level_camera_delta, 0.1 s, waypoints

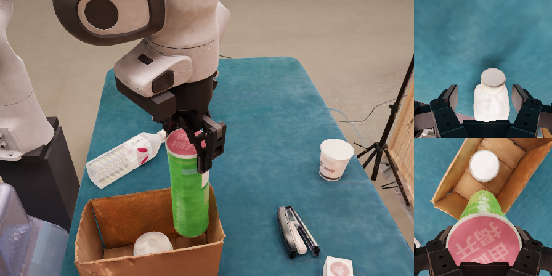R -32 392 443, -1 100 3, -68 -3 73, 63. L -116 600 800, -43 81 -39, 70 3 -71, 62. Camera 660, 0 63 77, 100 1 0

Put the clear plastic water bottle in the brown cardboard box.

R497528497497500499460 L502521489499498497501
